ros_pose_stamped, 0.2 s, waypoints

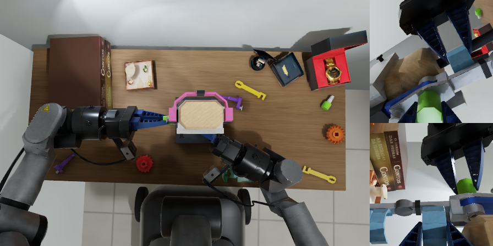R 328 12 158, 49 87 5, -6 -2 100, 22. L 341 83 202, 2 -100 -1, 50 2 -86, 20. Camera 292 5 858, 6 4 -100, 1 -100 -4
right_pose: {position: {x: 0.3277, y: 0.0119, z: 0.1576}, orientation: {x: 0.159, y: 0.672, z: 0.695, w: 0.197}}
right_gripper: {position: 0.0217}
left_pose: {position: {x: 0.3410, y: 0.0833, z: 0.2025}, orientation: {x: 0.180, y: 0.687, z: -0.678, w: 0.189}}
left_gripper: {position: 0.0204}

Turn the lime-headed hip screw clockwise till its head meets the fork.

right_pose: {position: {x: 0.3271, y: 0.0125, z: 0.1580}, orientation: {x: 0.157, y: 0.673, z: 0.696, w: 0.197}}
right_gripper: {position: 0.0086}
left_pose: {position: {x: 0.3422, y: 0.0824, z: 0.2026}, orientation: {x: 0.181, y: 0.687, z: -0.678, w: 0.189}}
left_gripper: {position: 0.0321}
